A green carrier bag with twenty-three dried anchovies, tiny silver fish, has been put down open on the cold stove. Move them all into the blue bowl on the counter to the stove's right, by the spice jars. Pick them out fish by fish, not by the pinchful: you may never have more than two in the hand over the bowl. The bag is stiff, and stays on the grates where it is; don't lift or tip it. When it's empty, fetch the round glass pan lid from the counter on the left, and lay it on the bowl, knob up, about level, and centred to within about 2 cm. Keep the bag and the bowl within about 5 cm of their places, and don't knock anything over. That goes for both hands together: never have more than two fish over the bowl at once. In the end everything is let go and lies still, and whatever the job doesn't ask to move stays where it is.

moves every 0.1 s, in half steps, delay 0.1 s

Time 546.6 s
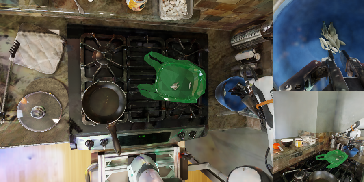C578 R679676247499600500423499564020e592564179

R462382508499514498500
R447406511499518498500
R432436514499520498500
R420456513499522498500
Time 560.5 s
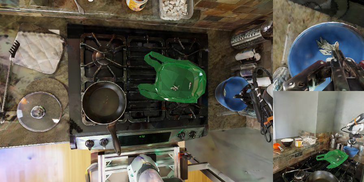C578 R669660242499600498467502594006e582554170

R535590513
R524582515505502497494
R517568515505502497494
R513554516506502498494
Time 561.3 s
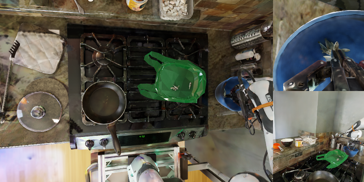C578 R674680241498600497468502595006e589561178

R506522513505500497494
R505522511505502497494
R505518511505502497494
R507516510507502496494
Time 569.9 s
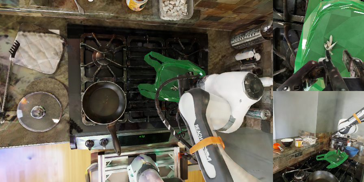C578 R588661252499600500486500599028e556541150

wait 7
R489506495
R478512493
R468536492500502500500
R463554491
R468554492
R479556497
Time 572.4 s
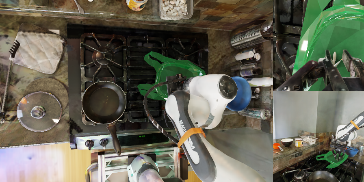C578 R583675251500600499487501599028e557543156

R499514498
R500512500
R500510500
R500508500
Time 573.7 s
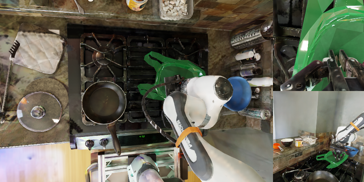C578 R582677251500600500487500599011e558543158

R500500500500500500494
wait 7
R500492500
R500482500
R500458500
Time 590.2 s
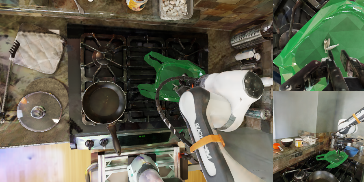C578 R588662252500600499436500577020e556542151

R471570464502504499500
R482556473
R489550483
R494546492
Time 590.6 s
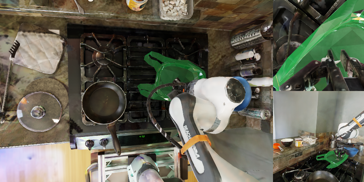C578 R584671248500600499437501578020e556542152

R494536494
R494524494
R494514494
R496506493
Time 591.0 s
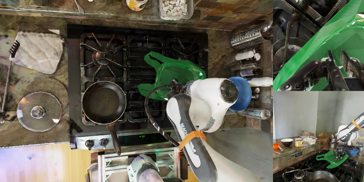C578 R584675248499600499437501578020e557542154

R496504493
R496508493
R496510493
R498510494
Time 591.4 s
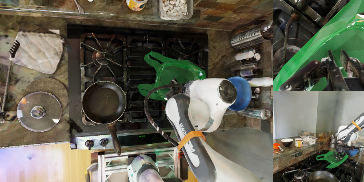C578 R584676248500600499437500578020e557542155

R499510496
R502510496
R502508496
R506506501
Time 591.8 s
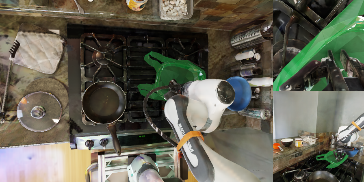C578 R583677248500600500437500578020e557542155

R511506505
R514504507
R519504511
R523502513
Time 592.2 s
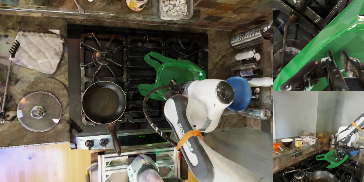C578 R583677248500600500437500578020e557543155

R527502515
R524502515
R519502511
R517502508
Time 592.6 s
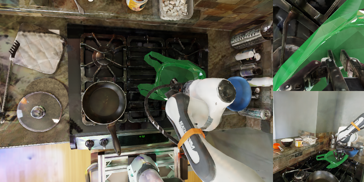C578 R585677249500600500438500579020e558543157

R515500504
R515500504
R514500503
R513500501
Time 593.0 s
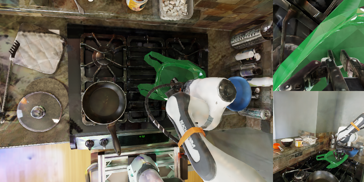C578 R585678250500600500438500579020e558543157

R510500501
R504500499
hold
hold
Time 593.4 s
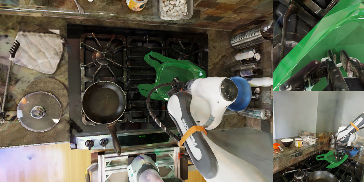C578 R587678250500600500438500578020e559543158

hold
hold
hold
hold
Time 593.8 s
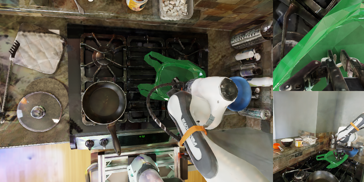C578 R587678250500600500437500578020e559543158

hold
hold
hold
R499500498500500500480
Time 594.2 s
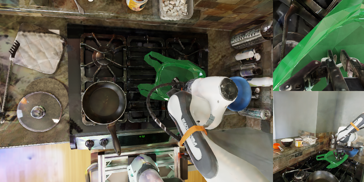C578 R587678250500600500437500578020e559543158

R499500498500500500480
R499500498500500500483
R500500500500500500492
R500498500500500500495
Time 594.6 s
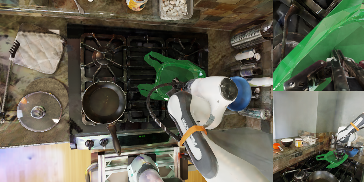C578 R587678250500600499437500578005e559543158

R500500500500500500495
R500498500500500500495
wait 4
R500490500
R500480500
R500458500
R500436500
R506412506
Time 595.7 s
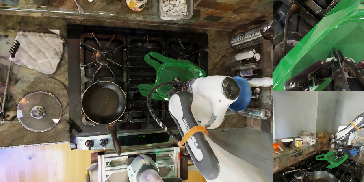C578 R587675250500600499437501578005e558543157

R511394509
R526394521
R542400530
R536434524
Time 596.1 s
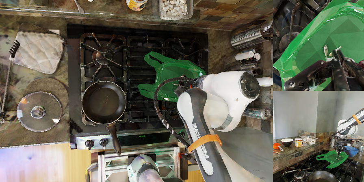C578 R588661252500600499437501578005e556542151

R527468515
R513494506
R507506503
R504508502
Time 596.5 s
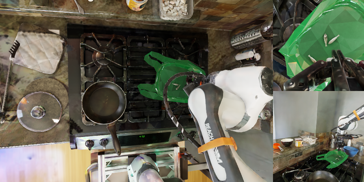C578 R592654255500600500438500578005e556541150

R504506502
R505506504
R503504505
R502502506
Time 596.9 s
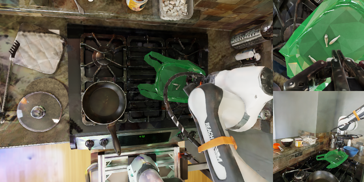C578 R592654254500600499437501578005e556541150

R501500504
hold
hold
hold
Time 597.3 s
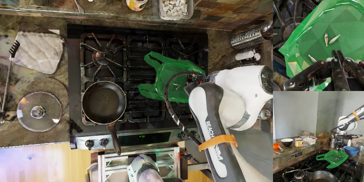C578 R593655255500600499437501578005e557542151

hold
R512498499501506502495
R527496497501510502495
R554494495501512502495
R575494493501514502495
R588494492500514500495
R594496490498514501495
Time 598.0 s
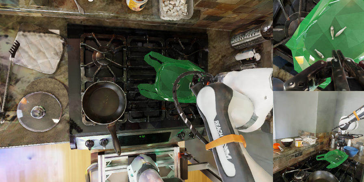C578 R601653254500600500442500581005e558542151

R594498490498514501495
R595498492498514501495
R594498493498514501495
R594500493498512501495
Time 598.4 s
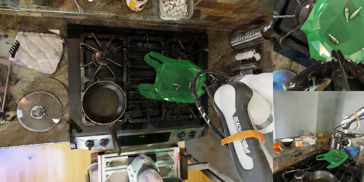C578 R615653252500600501448499585005e561543154

R594500493497512502495
R594500493497512502495
R593500495497514502495
R594500497499514503495
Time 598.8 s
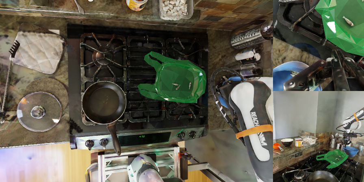C578 R630653250501600500453500589005e566544158

R594500497499514503495
R593502498499514503495
R591502499501514504495
R589502500502514506495
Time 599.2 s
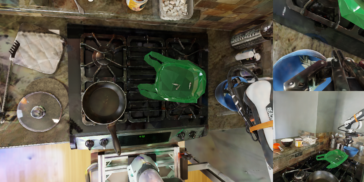C578 R645652248502600499460502592005e571546162

R590504502502514506495
R592506501502514506495
R590516502502514506495
R587524504502514506495
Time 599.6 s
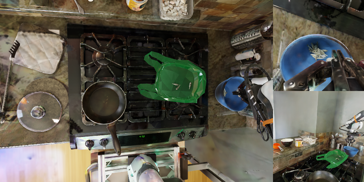C578 R660653246502600499466502594005e577550167

R581542506503514505495
R575556508503514505495
R559572509503510505495
R551584512505506504495
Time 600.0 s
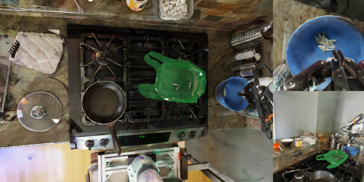C578 R671659245501600498472502596005e583555172

R536590514504504502495
R526586517506502501495
R516568516506502501495
R511554517507502500495
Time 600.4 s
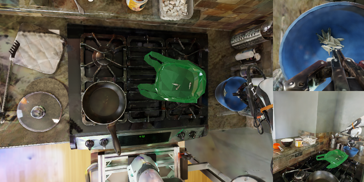C578 R676672244500600496473503596005e589561177

R507544514508502502495
R504536514508502502495
R503532512508502502495
R503528512508504502495
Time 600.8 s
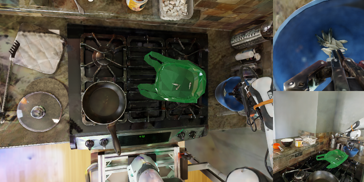C578 R677679244500600496473503596005e591563179

R502524513508504502495
R502522513508504502495
R502522513507502500495
R501522512507502500495
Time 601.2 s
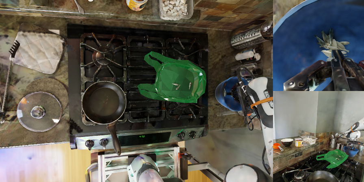C578 R677682245500600496473503596005e592565181

R501520512507502500495
R499514510508502502495
R499508510508502502495
R499504510508502502518
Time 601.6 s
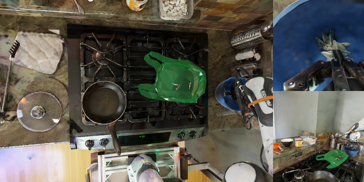C578 R677685245500600496473504596005e592566181

R499502510508504502518
R498502511508504502517
R498502508506502501508
R498502504
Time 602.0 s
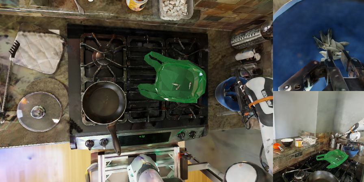C578 R677685246499600498474501597023e593566181

hold
hold
hold
hold
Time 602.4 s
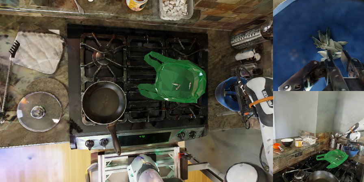C578 R677685246499600500474500597023e593566181

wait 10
R499482498
R499468498
R499428498
R496392498
R482366495498504501500
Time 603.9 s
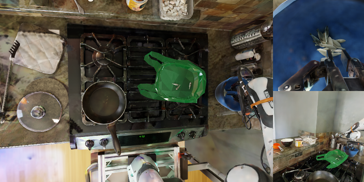C578 R678681247500600501474499597023e592564179

R474354493497506502500
R457370493494510502500
R444394492493514500500
R429424495492516498500
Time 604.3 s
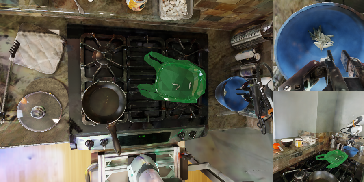C578 R674661248499600504476496597023e586557174

R415448492490518499500
R404470490491518501500
R400480487491518501500
R397488487493518500500
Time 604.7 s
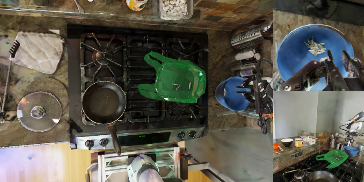C578 R663654251499600503482496598023e580552170

R397492487492518498500
R398494489493518497500
R401496492495518496500
R405496494497518495500
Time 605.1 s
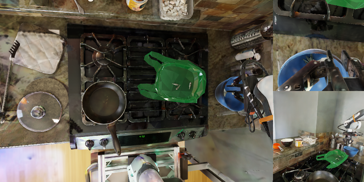C578 R647653252497600501489498599023e573548166

R405496494497518495500
R406496496497518495500
R406496496497518495500
R408496496497518495500
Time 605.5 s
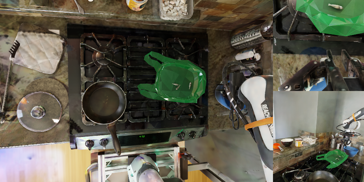C578 R632653253497600501496499600023e568545161

R408496496498518494500
R410496498497518492500
R410498498497516492500
R411502500498516494500
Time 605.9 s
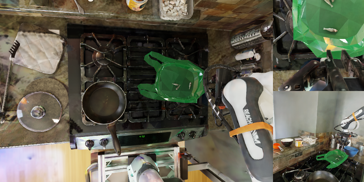C578 R617654254497600501503499600023e563544157

R413506500498518494500
R442504496498514494500
R452508496498514494500
R459510496498512494500
